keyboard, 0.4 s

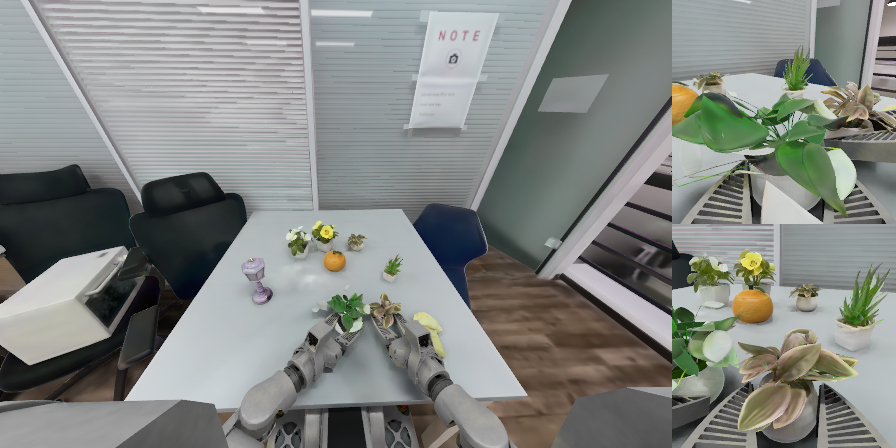R 157 606 386, -27 34 90, 96 0 29, 62. L 49 609 377, 61 26 75, 78 0 -63, 71. Base. Camera 632, 0 53 85, 100 0 0

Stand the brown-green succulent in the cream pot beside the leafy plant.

R> d1 r1 w1 e1 z15 L> z15
